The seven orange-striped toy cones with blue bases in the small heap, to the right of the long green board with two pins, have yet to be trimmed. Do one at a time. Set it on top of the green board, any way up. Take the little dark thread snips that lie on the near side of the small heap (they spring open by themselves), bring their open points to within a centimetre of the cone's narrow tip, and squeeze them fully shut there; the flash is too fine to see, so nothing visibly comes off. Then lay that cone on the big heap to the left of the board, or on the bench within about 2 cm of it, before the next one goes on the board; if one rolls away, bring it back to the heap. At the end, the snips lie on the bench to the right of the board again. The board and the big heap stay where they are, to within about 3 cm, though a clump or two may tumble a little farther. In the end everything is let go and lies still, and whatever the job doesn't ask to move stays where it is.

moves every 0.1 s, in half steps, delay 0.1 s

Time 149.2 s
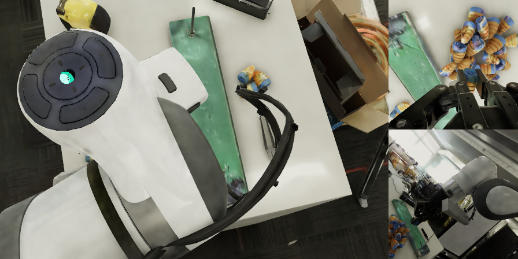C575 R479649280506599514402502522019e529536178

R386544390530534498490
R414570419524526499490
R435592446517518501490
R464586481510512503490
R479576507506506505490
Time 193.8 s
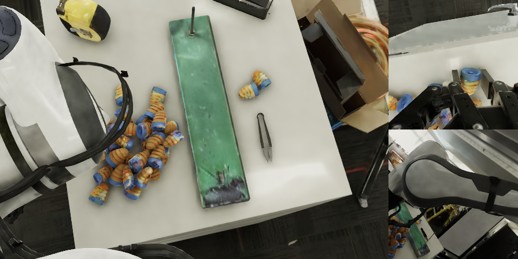C575 R452674295499600500492500600038e508565198

R502424501498498499500
R523392503500494497500
R576384514498482496513
R622382520498470496513
R663404526497462495511
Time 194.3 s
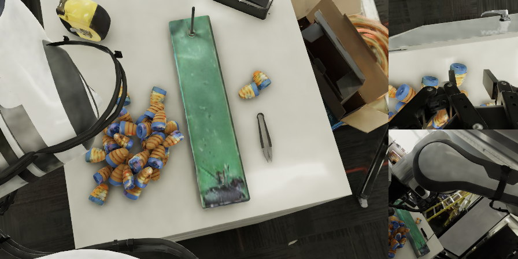C575 R452663299498600501486498599045e510563198

R683430527497456495500
R689458519495454493500
R684476513495452493500
R678484510497450495500
R673484509498450493500
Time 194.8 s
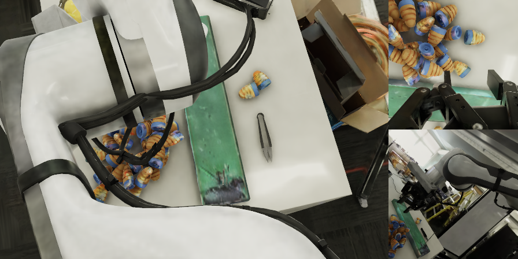C575 R486655311497600501457498590052e524557200

R672484511498450493500
R671482515499450494500
R668496516499452494500
R664510518499454494500
R628536512499466494500
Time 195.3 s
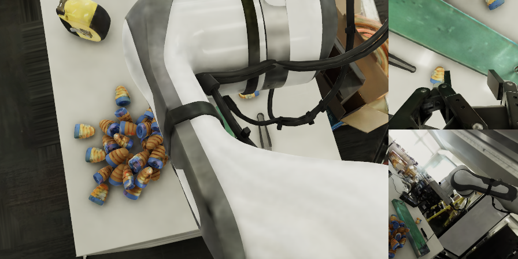C575 R518655319497600500432498574052e534558204

R593562508499478494500
R549564503499486494500
R520558500499492494500
R507530498501496493500
R504506498502498494500
